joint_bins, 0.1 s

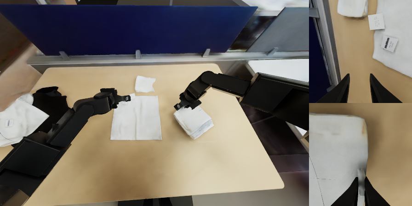R joints -55 35 81 -84 -20 67 46, 501 -171 78, 3 2 -100, 83 56 4, 9. L joints 11 -34 -25 107 -24 -43 -47, 548 238 128, 74 3 -67, -67 -3 -74, 31. Torso joints 40. Base. Camera 225 23 593, 50 -2 -87, -1 -100 2

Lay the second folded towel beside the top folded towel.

125 127 128 128 124 130 130 0 128 128 128 128 128 128 128 81 128 128 128 128
